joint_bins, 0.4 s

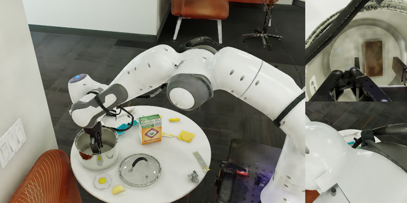R joints -3 69 -7 -64 7 124 -35, 702 -95 44, -16 1 -99, -39 92 7, 57. Camera 188 701 973, 27 -76 -59, -94 -33 0

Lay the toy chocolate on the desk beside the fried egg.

125 122 133 112 130 150 114 147
